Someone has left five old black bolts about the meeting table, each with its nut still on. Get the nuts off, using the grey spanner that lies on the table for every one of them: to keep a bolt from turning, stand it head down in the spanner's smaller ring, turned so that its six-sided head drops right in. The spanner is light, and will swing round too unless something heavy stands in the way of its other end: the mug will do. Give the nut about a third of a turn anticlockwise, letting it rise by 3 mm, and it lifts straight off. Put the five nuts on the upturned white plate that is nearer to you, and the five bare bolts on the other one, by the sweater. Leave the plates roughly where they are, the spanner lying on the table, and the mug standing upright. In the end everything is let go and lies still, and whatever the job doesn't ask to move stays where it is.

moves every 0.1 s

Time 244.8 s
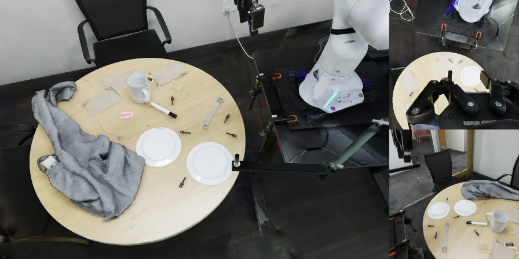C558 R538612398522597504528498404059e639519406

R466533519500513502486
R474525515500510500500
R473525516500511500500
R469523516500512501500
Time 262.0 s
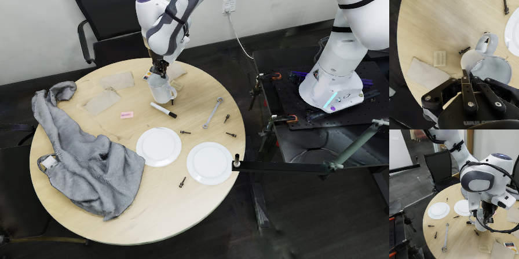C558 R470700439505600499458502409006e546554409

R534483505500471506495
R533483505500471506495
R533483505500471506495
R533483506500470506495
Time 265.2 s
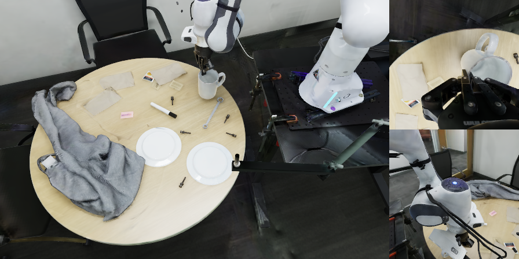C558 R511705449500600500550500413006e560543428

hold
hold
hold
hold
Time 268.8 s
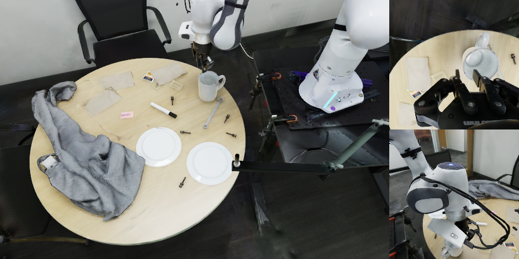C558 R510696445502599511556508417035e563536416

R538490456516488485500
R538489459516488484500
R538489462517489484500
R538489466517490483500
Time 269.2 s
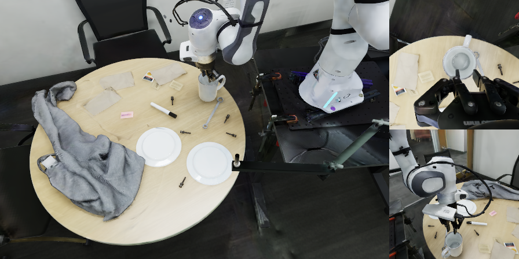C558 R516696432512595529568513428035e561535397

R538490468517490483500
R538498470516490482500
R537505471516490482500
R534516475516491482500
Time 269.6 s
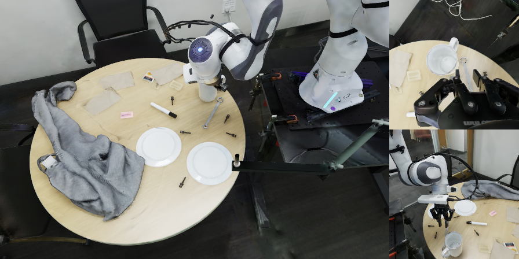C558 R523696420520587545578513439035e562536384

R530526477516492482500
R524527483514494484500
R523531484513494484500
R523533483513495483500
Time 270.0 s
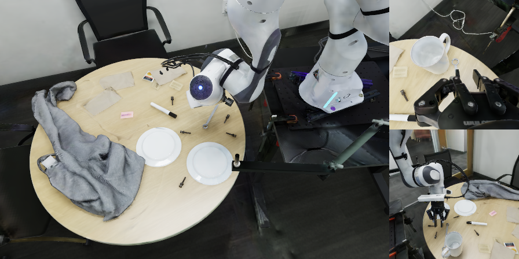C558 R529704413526577558585510448035e557545373

R522529484512496484500
R521531484511498486500
R519530486509499487500
R518528489508500488500
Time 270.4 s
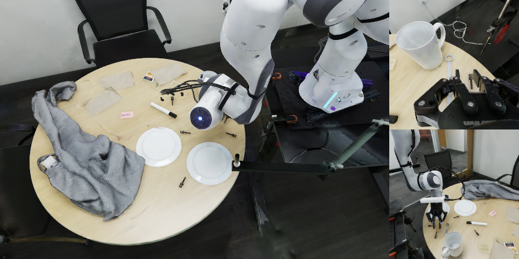C558 R532714408529569566589506455035e553557365

R517524491507501489500
R516518493506502491500
R515513495505503492500
R514509497503503494500
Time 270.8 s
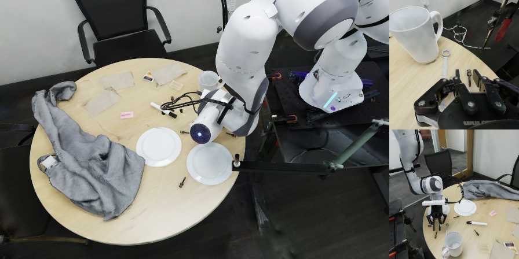C558 R533722406531565570590503457035e550566361

R513506498503504495500
R514504498502504495500
R514503497502504495500
R514503497502504495500
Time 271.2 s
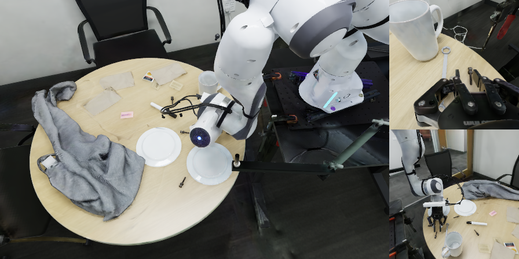C558 R532725406531564571591503458035e549570360

R515503497502505495500
R515500498502505495500
R515497498501505495500
R515495498501505495500
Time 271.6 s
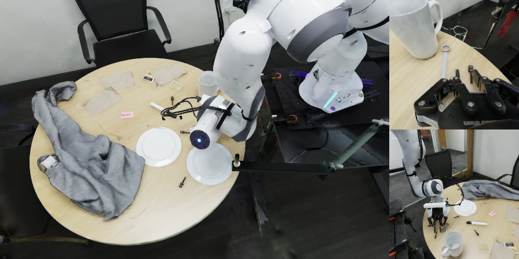C558 R532727406531564571591503458035e548572359

R515493498501505495500
R515493498501505495500
R515493498501505495500
R512494498501504496500
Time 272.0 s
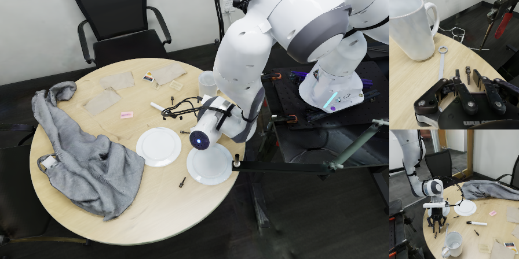C558 R534727406534562571590502455035e548572359

R508495499500502497500
R504496500
R501496500
R500496500
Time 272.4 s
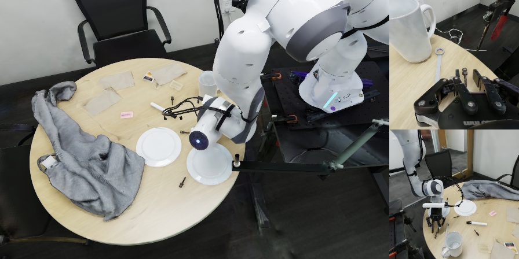C558 R536726406536561570589500454035e548572360

R500497499
R500497499
R501498499
R502499500
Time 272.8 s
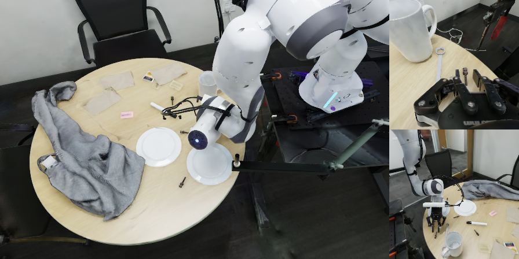C558 R535726405536562570589500454035e548571361

R502499501
R502499501
R502500501
hold
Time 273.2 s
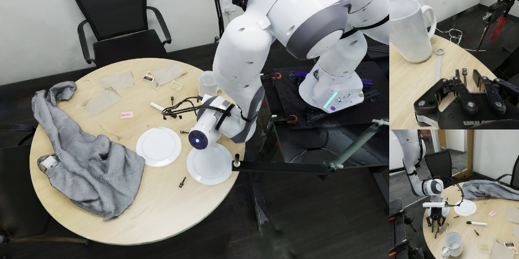C558 R536725406536561570589500454035e548571361

hold
hold
hold
hold
R499504499500500500490
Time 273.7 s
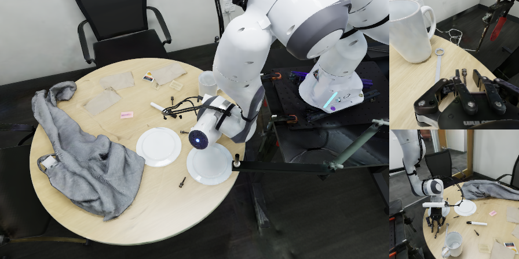C558 R536725406536561570589500454033e548571361

R499508499500500500490
R499509499500500500493
R499512500
R499515500
R499516501
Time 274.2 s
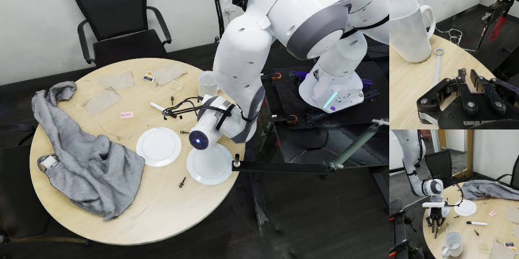C558 R537726405537561570589499454024e548571360

R498518500
R496519500
R495518499
R495516499
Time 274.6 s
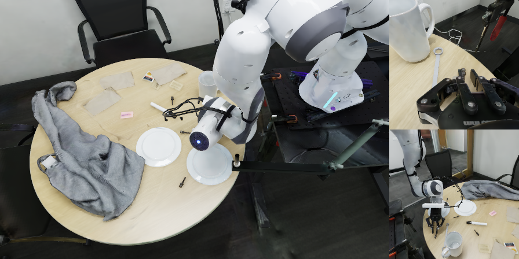C558 R537727406537561571589499455024e548573360

R495515499
R495514499
R496513499
R497510500
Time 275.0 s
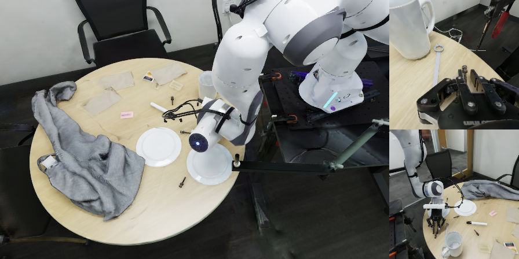C558 R536729405536561570589499455024e547575360

R499506500
R499502500
hold
R500498500
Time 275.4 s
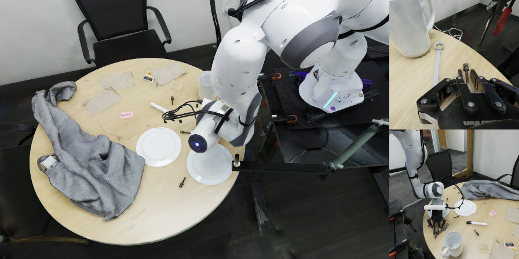C558 R536731406536561570589500454024e546577360

R501497500
R501497500
R501497500
R501497500
R501497500
R501497500
R501497500
R501497500
R501497500
R502498500
R502498500
R502499500
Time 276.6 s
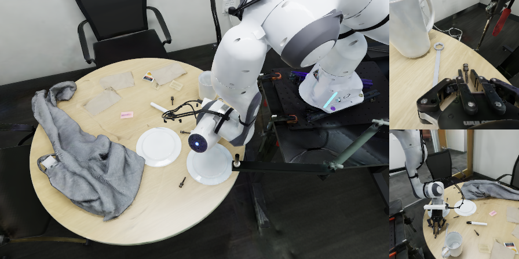C558 R536731405537561570589500454024e546576360

hold
hold
hold
hold
R499500500500500500476
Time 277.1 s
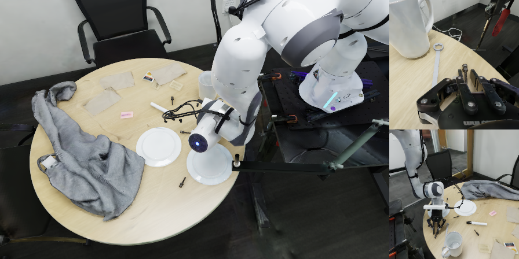C558 R536730405537561570589500454022e547576360

R499500500500500500476
R499500500500500500480
R499500501500500500490
hold
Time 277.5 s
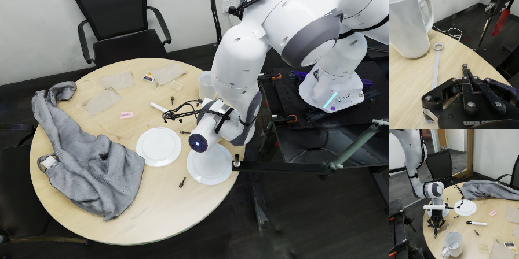C558 R536730405537561570589500454005e547575360

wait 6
R499491500
R499482500
R497464499501502505496
R496448500503504510496
R493453500505507516496
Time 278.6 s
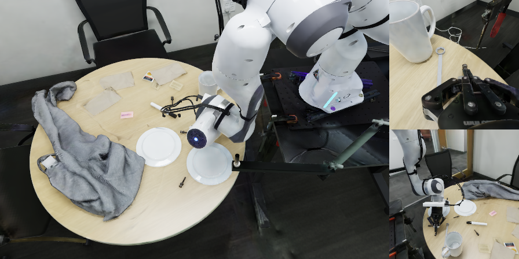C558 R534723405536563569587505450005e548569361

R492464499506509520496
R493479498506510522496
R493491499506510523496
R492497500506510524496
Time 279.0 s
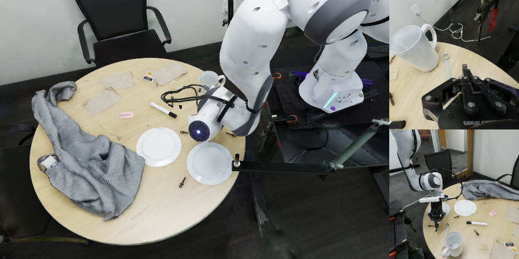C558 R531717403530567568577525441005e553561359

R490498500505510524496
R488498499505511524496
R487497499505511524496
R486497499504512525496
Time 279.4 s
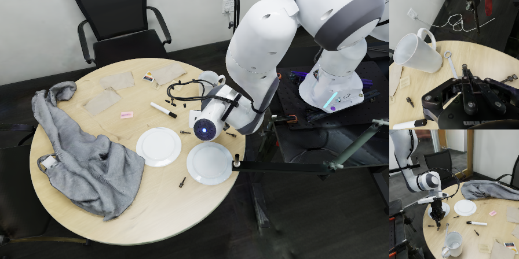C558 R528717403521571567561544434005e556561355

R487497499504512525496
R487498499503512524496
R487498499503512524496
R487499499502513524496
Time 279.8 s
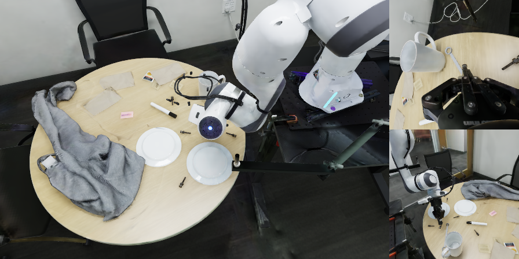C558 R524716401513574566539558428005e560561351

R486500499502513524496
R486501500502514524496
R486502500502514524496
R485502500501514524496
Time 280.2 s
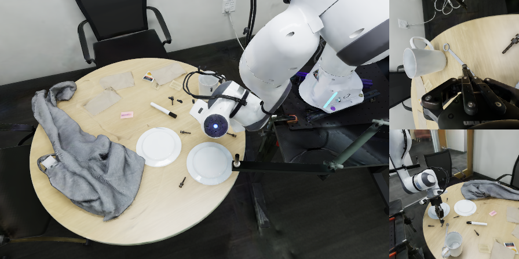C558 R521716400505576565513564424005e564562346

R484502500501513525496
R484502500501513525496
R483501500500513524496
R483501500500513524496
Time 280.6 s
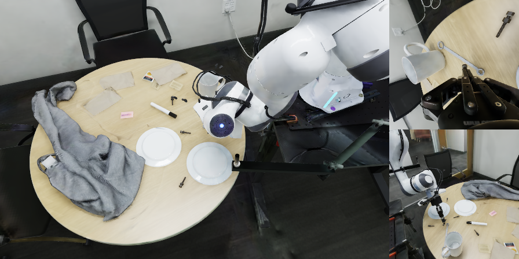C558 R517717399497577563487562423005e569565340

R482500501499513524496
R481500501499513525496
R481499501498513525496
R481499501498513525496
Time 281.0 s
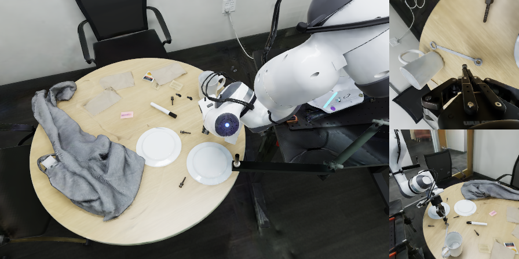C558 R514717398489578561461553425005e573569335

R480499501498513524496
R479498500497513524496
R478498500497513524496
R478497500496513524496
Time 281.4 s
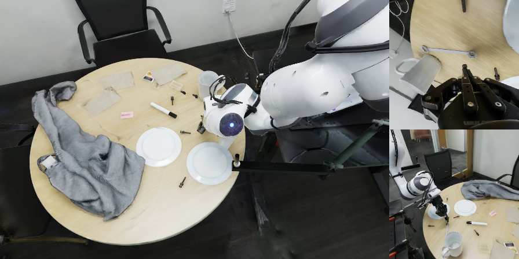C558 R510717397481578560439538430005e578574331

R479497500496512525496
R479497500496512525496
R479497500496512525496
R478502499495512524496
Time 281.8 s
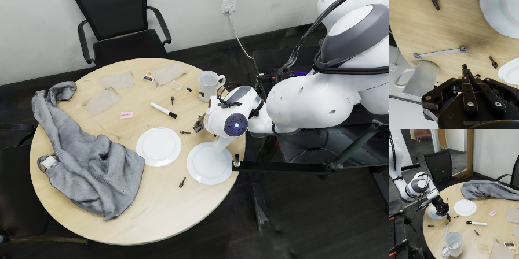C558 R507718396473577558422518440005e582580327

R477508499495511524496
R480513500497507518496
R483517499499503512496
R486519498500500507496
